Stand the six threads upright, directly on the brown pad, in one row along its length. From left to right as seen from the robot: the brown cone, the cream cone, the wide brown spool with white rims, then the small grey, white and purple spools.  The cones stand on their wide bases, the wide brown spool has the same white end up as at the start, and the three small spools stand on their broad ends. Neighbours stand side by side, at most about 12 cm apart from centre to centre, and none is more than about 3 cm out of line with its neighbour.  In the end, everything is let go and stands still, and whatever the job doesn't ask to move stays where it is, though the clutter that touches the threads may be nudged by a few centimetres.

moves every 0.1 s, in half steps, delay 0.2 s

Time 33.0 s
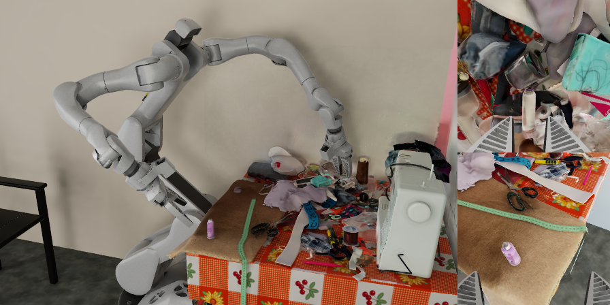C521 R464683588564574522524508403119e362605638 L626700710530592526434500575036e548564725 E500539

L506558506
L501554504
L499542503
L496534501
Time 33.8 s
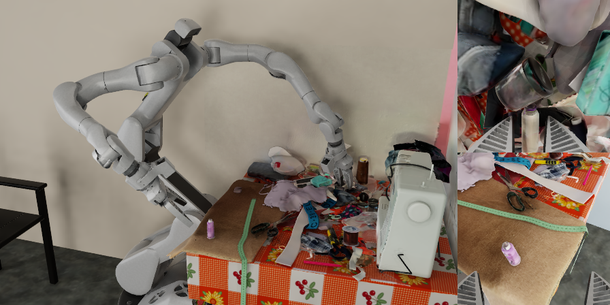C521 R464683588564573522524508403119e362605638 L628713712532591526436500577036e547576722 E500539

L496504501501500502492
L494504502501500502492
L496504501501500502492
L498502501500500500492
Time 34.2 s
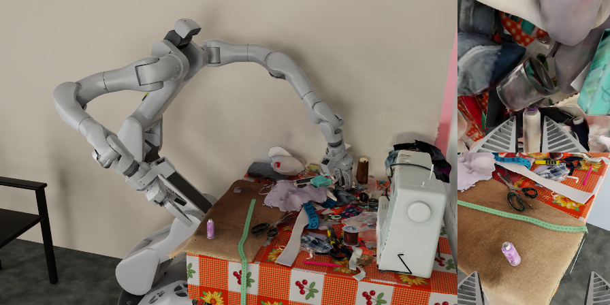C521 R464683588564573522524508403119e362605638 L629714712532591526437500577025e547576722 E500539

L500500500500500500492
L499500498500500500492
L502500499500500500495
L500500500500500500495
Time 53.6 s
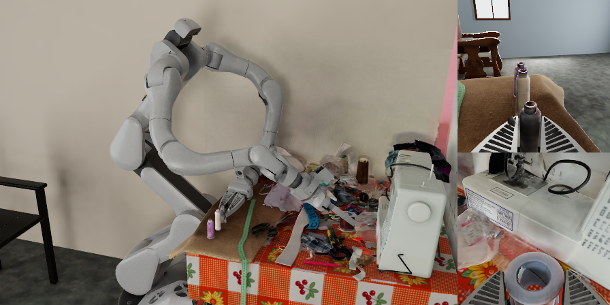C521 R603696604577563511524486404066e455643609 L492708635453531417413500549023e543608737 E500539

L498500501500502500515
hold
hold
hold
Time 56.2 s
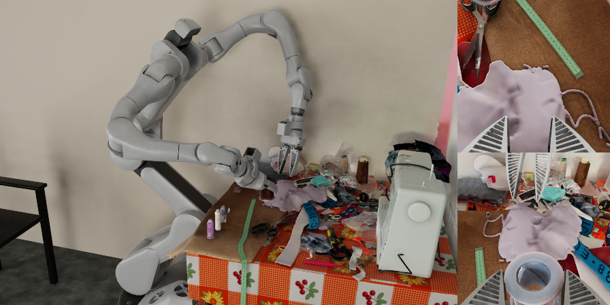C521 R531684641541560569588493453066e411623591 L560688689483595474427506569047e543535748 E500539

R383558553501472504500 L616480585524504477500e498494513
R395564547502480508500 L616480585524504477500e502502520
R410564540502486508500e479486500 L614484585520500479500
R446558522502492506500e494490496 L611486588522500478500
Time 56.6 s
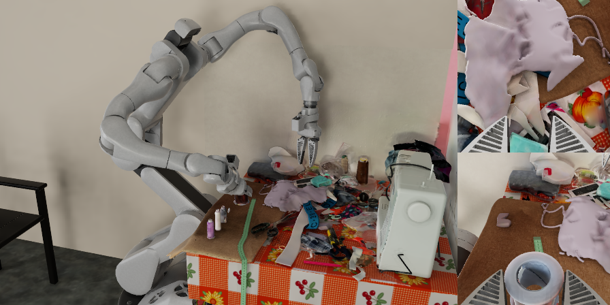C521 R507694651524560576596497472066e404621593 L584684707499600492431505572047e541532748 E500539

R477552505 L611484590524502477500
R503536495 L610484586526502477500e510518497
R508524498 L608486587528500476500e515528499
R506514498 L594494583529496478500
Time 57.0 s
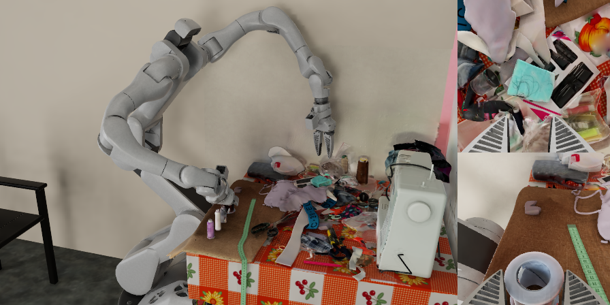C521 R496705656518560578597502477066e403621593 L607680725515598509433504574047e542533747 E500539

R506508498e504494492 L587496579530496476500
R502506499e505490490 L556500551522498482500
R501506496 L527502525513498489500e510522497
R501504497 L512502511507500496500e509514508
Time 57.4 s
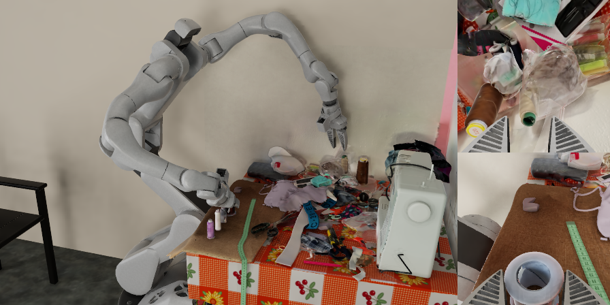C521 R497707656518560578597501477066e404622594 L627678742531590529431500573047e544538743 E500539

R501504497 L499508509
R499504498 L499504503
hold
hold
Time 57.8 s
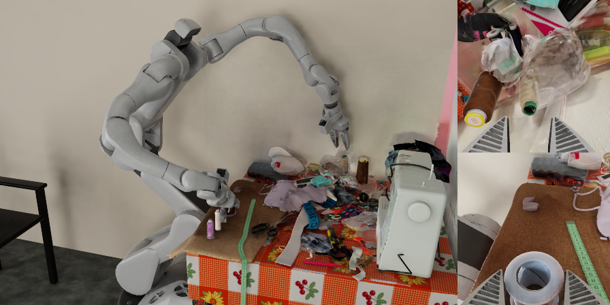C521 R497707656518560578597500477066e404622593 L628678743533589532431500572047e545540743 E500539

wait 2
R500502500498500501522 L501506502
R500502500498500501522 L503512503
R498502501500500500513 L511532507
L516548512e518546511
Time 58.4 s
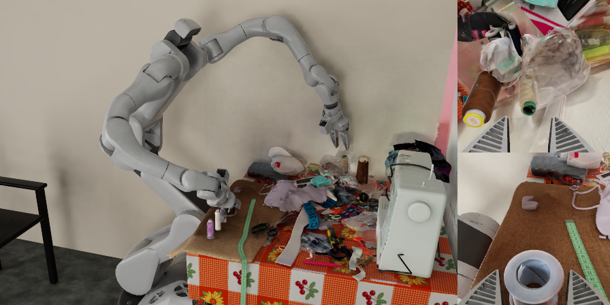C521 R497708656518560578597500477085e404622593 L629679744533589532431499572047e546542743 E500539

R499494496 L514552512e519550515
R498490492 L510552518
R493468473 L509542514
R489448459 L509534508
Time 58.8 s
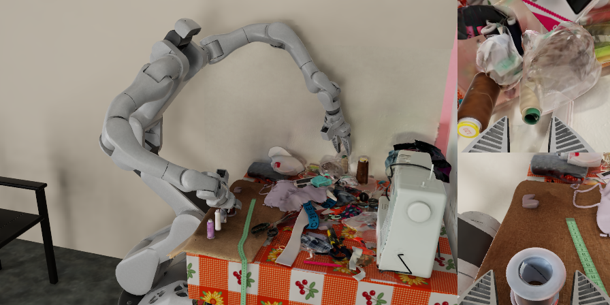C521 R497708654519561577597500477087e404619592 L632688746533589532431499572047e549549744 E500539

R477438455500500500500 L507520502
R473430456 L504512501
R459444450497504490500 L503506497500500500495e504508513
R457456438495510478500e416482546 L501502496500500500495e502506514
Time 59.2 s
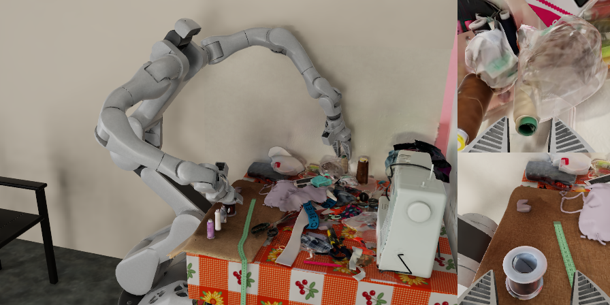C521 R498696644521561576597497476087e400613590 L633693748533589533431499572047e550554744 E500539

R447460435495514478500 L497504505500498500492
R456452430495516477500 L499502503500500500492
R470466453497514484500 L500500500500500500492
R481482475498510492500e469470514 L499500498500500500492
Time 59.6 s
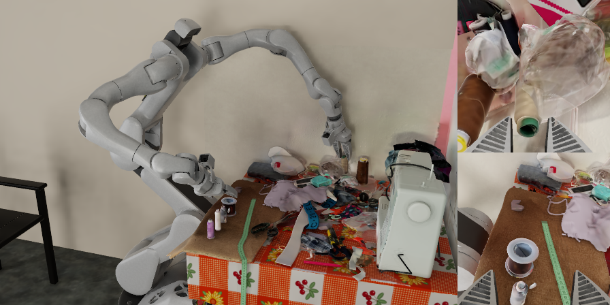C521 R492684630536561571593481470087e388608596 L634693748533589532431499572037e550555745 E500539

R492490488e488470495 L499500498500500500492
R490498503 L499500498500500500492
L499496498500500500495
R504494499 L499492498500500500495
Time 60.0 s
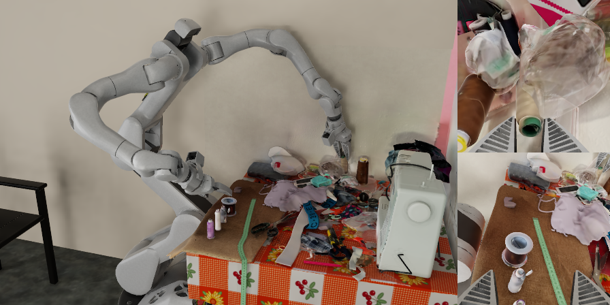C521 R488682625543560567590475465087e381605601 L634693748533589532431499572030e550554745 E500539

R504494499 L498478494500500500506
R504494499e504478486 L498464492
R503496501e505476484 L499450490
R495502504 L498442488
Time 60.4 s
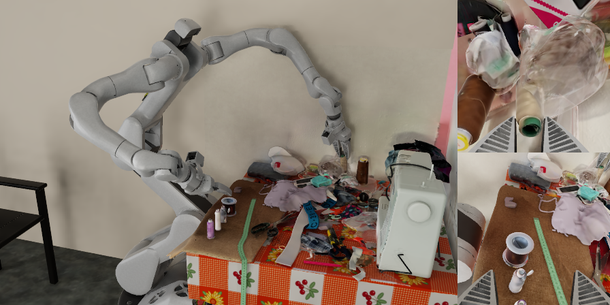C521 R489681625543560567590475465087e381605601 L633691747533589533431499573030e550553746 E500539

L498432488e487456519
L498426486e483452520
L501444489
Re505482488 L504464492
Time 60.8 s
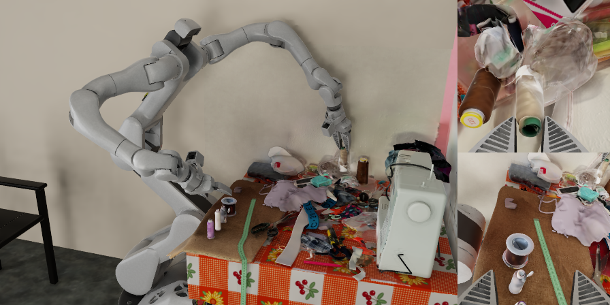C521 R488681625543560568590475465087e381602599 L631678744532589533431498572030e548545748 E500539

Re505484488 L501484496
R496502501 L501492497
hold
hold
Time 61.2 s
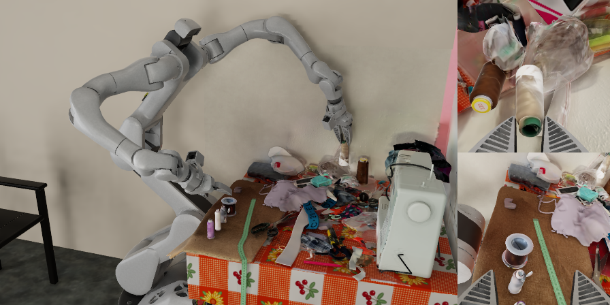C521 R489681625543560568590475465087e381600598 L632673744533588533431499573030e546541749 E500539

hold
hold
hold
hold
hold
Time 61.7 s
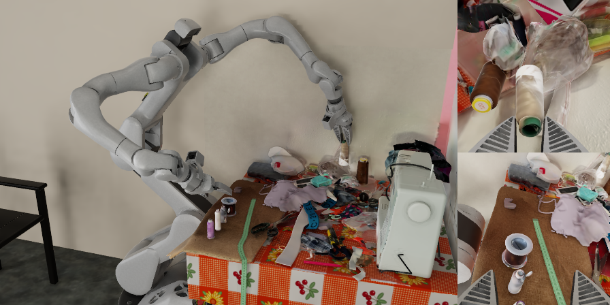C521 R489681625543560568590475465087e381600598 L632673743533588533431499573030e546541749 E500539

hold
L495494491500504500500
L488490483501510502500
L469472455504526505500
L455458433507538508500
L441452420508546510500
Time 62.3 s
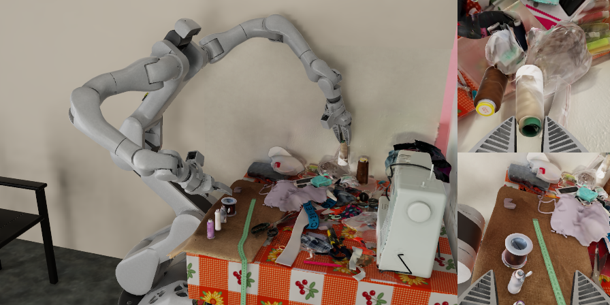C521 R489681625543560568590475465087e381600598 L630671740534589531435498576030e545538749 E500539

L436452418507550508500
L427456418505550509500
L422462422506550511500
L417470426504550511500
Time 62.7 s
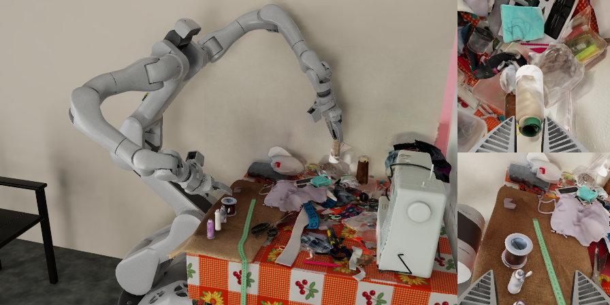C521 R489681625543560568590475465087e381600598 L615662722536590523467490594030e538527749 E500539

L414476429501550510500
L407484433501550510500
L402490437501548510500
L397498441499548511500
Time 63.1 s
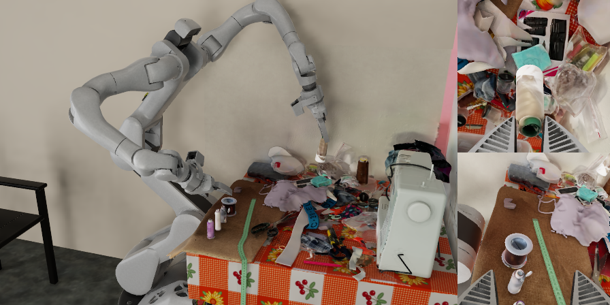C521 R489681625543560568590475465087e381600598 L599658709535593513499487599030e533519750 E500539

L394502446499548511500
L391510449499548511500
L390514452497548511500
L385522457495548512500
